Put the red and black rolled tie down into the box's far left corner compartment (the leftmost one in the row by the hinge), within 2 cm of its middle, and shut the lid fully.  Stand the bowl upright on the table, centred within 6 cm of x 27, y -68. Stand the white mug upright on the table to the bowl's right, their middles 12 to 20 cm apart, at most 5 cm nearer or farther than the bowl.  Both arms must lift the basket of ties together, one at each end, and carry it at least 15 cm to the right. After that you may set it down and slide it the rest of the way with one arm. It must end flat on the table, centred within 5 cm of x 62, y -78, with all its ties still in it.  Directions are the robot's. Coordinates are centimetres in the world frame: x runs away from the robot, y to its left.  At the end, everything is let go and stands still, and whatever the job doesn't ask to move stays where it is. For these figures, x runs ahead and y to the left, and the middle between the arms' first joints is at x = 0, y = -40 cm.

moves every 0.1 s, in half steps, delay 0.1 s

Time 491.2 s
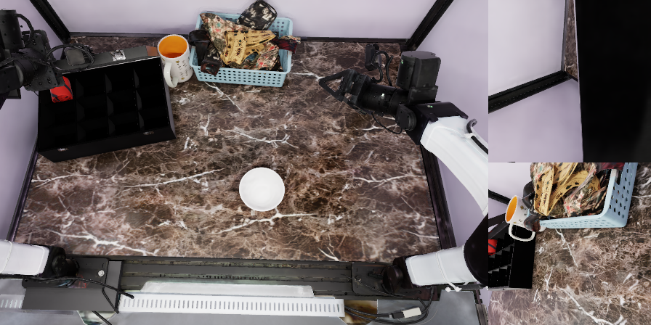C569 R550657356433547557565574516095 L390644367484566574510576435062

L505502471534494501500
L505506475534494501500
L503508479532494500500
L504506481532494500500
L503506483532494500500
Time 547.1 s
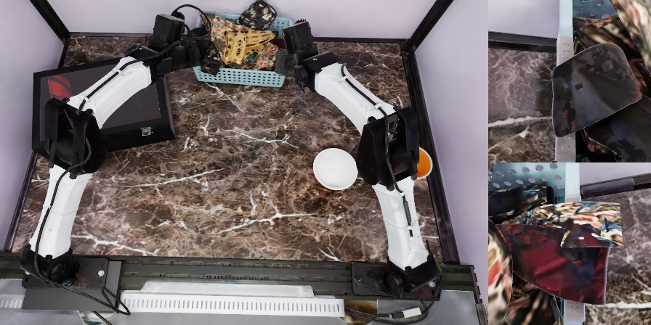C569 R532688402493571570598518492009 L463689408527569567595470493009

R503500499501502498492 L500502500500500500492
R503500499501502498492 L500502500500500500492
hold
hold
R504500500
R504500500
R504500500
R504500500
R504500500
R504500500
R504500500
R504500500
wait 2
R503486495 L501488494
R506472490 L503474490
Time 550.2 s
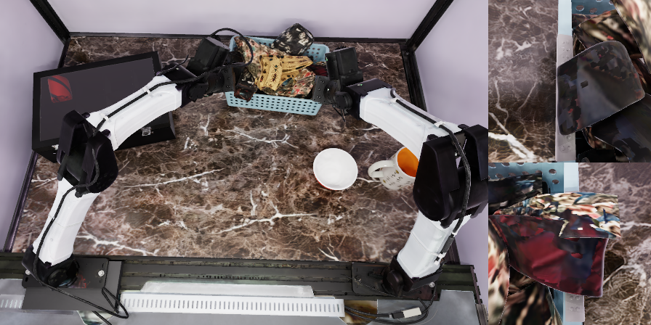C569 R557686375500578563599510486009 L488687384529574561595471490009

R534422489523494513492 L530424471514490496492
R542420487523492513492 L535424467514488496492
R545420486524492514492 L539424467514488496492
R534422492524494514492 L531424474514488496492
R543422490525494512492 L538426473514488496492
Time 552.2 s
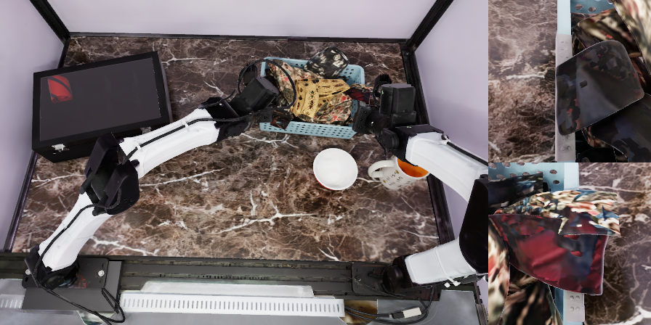C569 R580688357498574568599512489009 L511689365529571564595471490009

R492500523509496512492 L488506516504492500492
R493500521507496511492 L489506515504492500492
R491500520507496511492 L489506515504494500492
R492500518505498512492 L488506514503494502492
R492500518505496512492 L489506515503494502492
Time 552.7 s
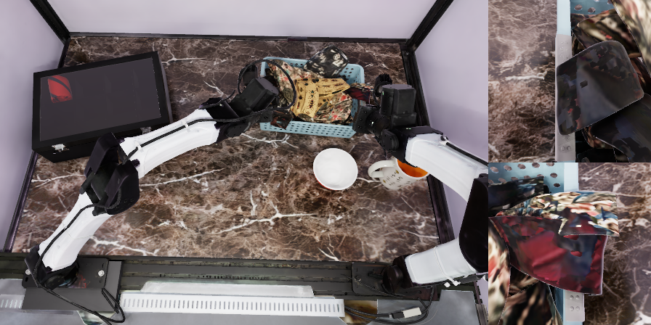C569 R580688357498572569599513490009 L511689365529570565595470490009

R491500516503498511492 L489506512502494501492
R491500511502498508492 L490506510
R492500507501500507492 L491506508
R494500503 L490506506
R495500502 L491506504
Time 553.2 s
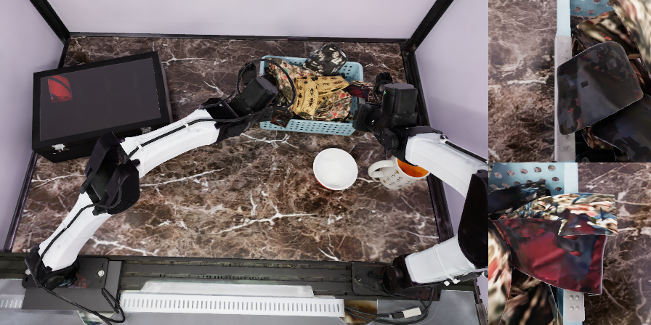C569 R580688359495570571598515491009 L511689366529569566595469491009

R495500502 L491506504
R496500500 L492506502
R496500500 L492506502
L492506502
L493506501
L494506499
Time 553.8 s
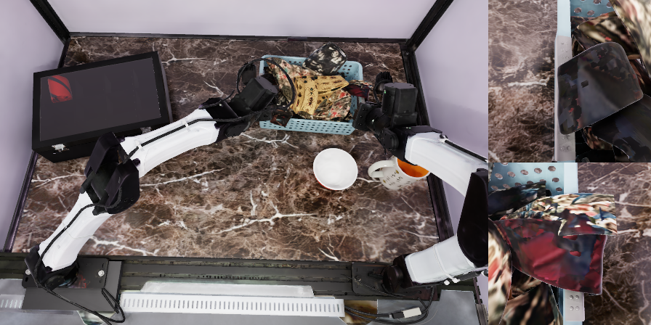C569 R580688360495570571598517491009 L511689367529569567595469491009

L494506499
L494506499
L494506499
L494506499
L494506499
L496506500
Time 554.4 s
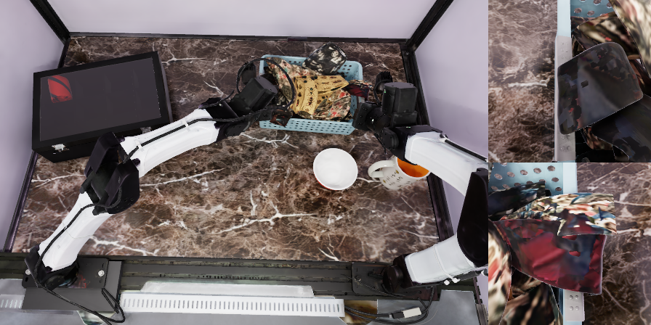C569 R579688360495570571598517490009 L511689367529569567595469491009

L494506499
L496506500
L497506498500500504522
L497504498500500504522
L497506498499500502519
L514496492
L514494492499504497500
L514494492499504497500
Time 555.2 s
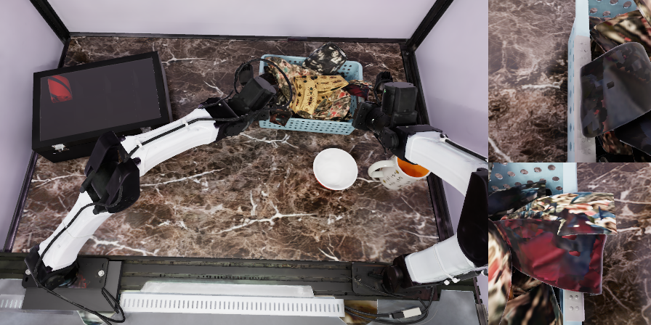C569 R579688360494570571598518490009 L508690368525569568596472494030

L514494492499504497500
L508480486499504497500
L503468483
L496448475
L486426467
L479404451
L473382441
R505502498 L477384450501502494500
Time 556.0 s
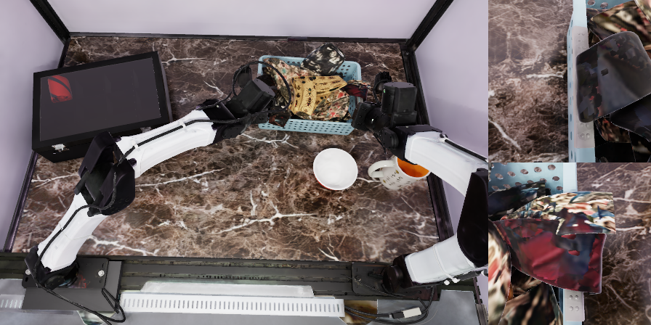C569 R578688360493570571598519491009 L507689364524571566596474493030

R518500508 L477378450505500491500
R532500516 L478382449508498491500
R553500532 L486394448508500491500
R575500547 L495396456508500486500
R587500558 L510408466509502484500
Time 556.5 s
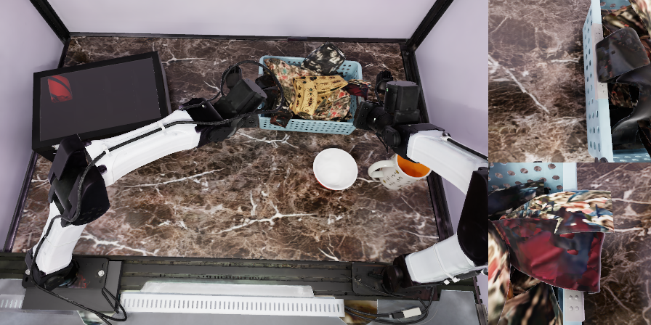C569 R581688361492571570598520491009 L499679355521574564597477494030

R591498563 L512424479509502484500
R586498563503498495492 L513436489508500486500
R580498561503496495492 L512440491508500486500
R577498559503496495492 L514438492508502486500
R575498558505496496492 L516436493509502484500
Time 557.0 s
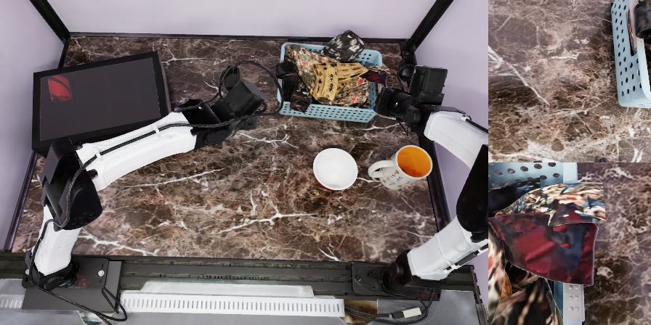C569 R596688371493572569597520488009 L499676353521574564597477495030

R574498556506496494492 L516438493510502487500
R571498554506496494492 L515450494507502488500
R553498541506496494492 L512470500505502491500
R548498536506496494492 L509492505
R543498534506496494492 L503504506
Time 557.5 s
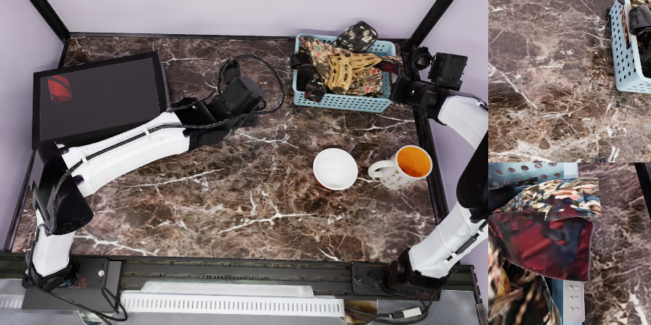C569 R606688378493572569597520489009 L500667351526570567595471493030

R545498535506496494492 L502508504
R543498534506498494492 L502508504
R541498530506498494492 L502510501
R537498528506500494492 L502510501
R535498527506500494492 L503510499
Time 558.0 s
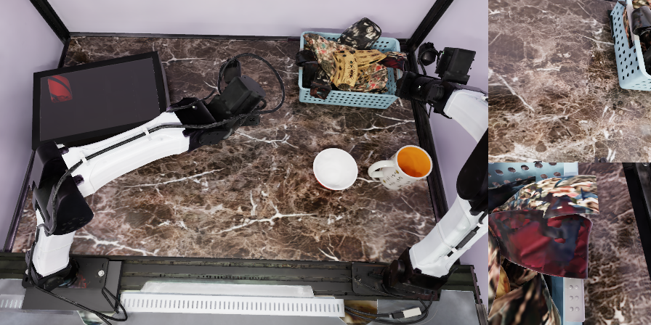C569 R611688382492572569597520490009 L501667352527569567595470492030

R538498526506500494492 L503510499
R538498526506500494492 L503510499
R538498526507500495492 L503510499
R534498521507500495492 L503510499
R529498518507500495492 L503510499
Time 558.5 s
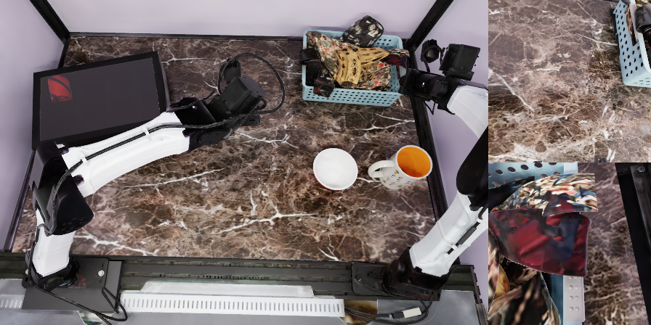C569 R613688384491572568597520491009 L501667352527569567595470492030

R525498516507502495492 L503510499
R525498516507502495492 L503510499
R525498516507502495492 L503508499
R525498516506502494492 L501506498
R522498515506502494492
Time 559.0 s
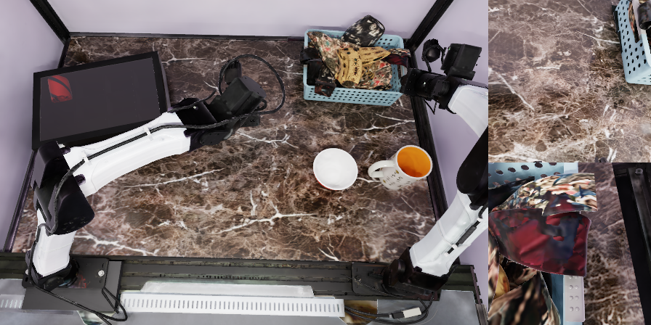C569 R614688384491572569597520491009 L501668352527569567595470492030

R515498511505500496492
R506498506
R502498504
R502498504
hold
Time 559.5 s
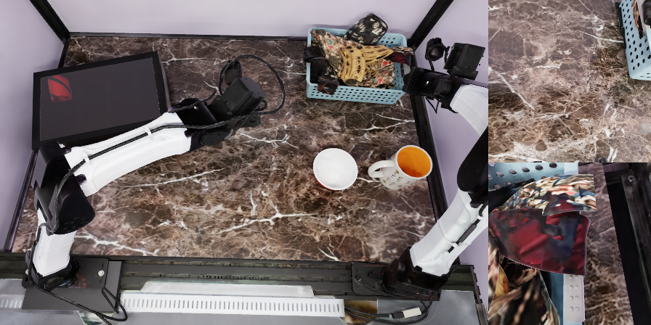C569 R616688385492571570598520491009 L501668352527570567595471492030

hold
hold
hold
R499498502501500498524
R499498502501500498524
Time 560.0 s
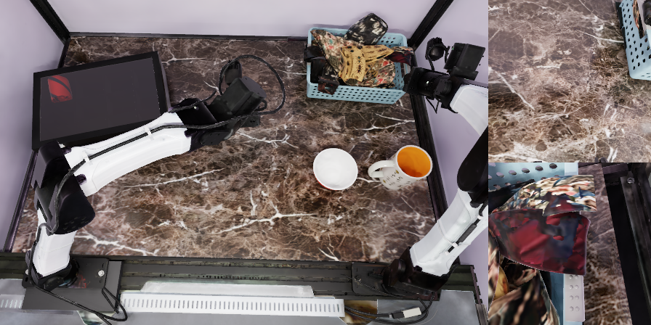C569 R617688386493571570598520491010 L501668352527570567595471492030

R497498501501500498521
R484490500
R479488500502494504500
R479488500502494504500
R482488499
R488474493
R488462489
R488440480
R487420470
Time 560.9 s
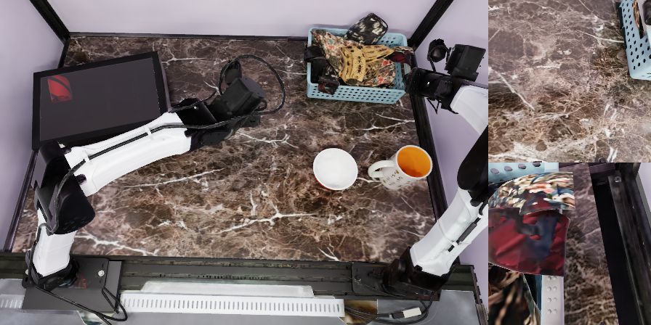C569 R619689386496571570598517488031 L501668352527570567595471492030

R485404453
R484400438
R482412426
R481428420494496503500
R486454428493498505500
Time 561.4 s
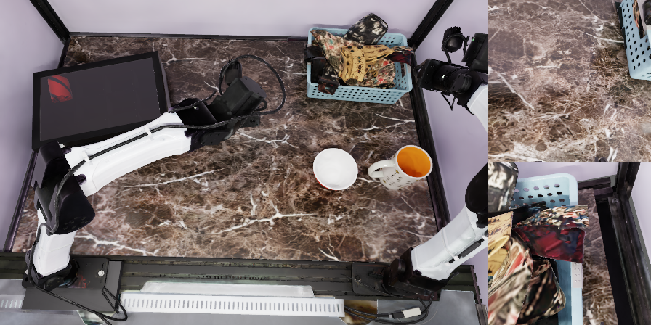C569 R617671379496568573598516490031 L501668352527570567595471492030

R489472439490498506500
R489494455490498506500
R490506469490498506500
R490510476493498505500
R492506482494498506500
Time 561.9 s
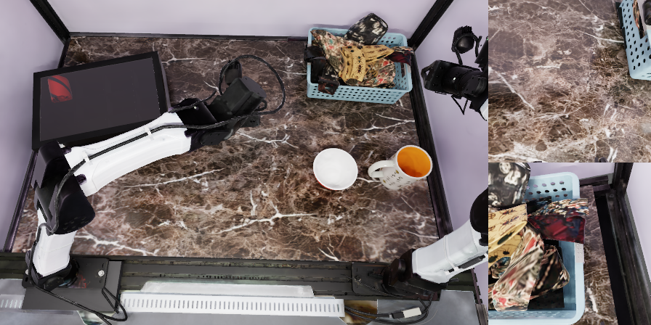C569 R616665372496569572598516489031 L501668352527570567595471492030

R494504483495498504500
R493500484
R493500487
R496496491
R498496496
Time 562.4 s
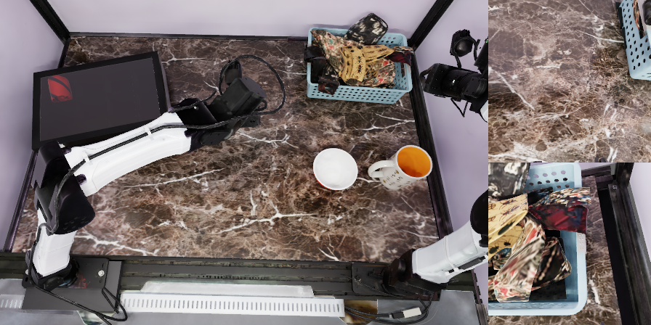C569 R616666370495571570598518490031 L501668352527570567595471492030

hold
hold
hold
hold
hold
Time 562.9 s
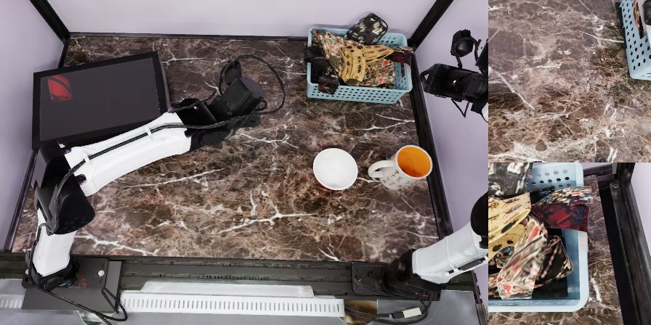C569 R615665370494571570598518490031 L501668352527570567595471492030

hold
hold
hold
hold
hold
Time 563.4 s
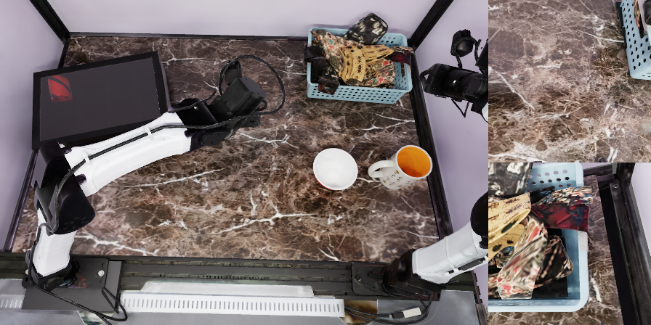C569 R615665370494571570598518490031 L501668352527570567595471492030

hold
hold
hold
hold
hold
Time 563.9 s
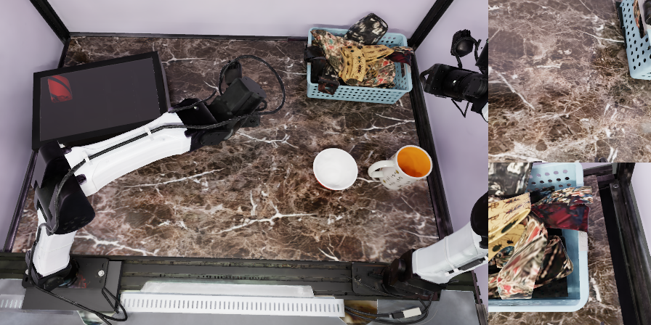C569 R615665370494571570598518490031 L501668352527570567595471492030

done
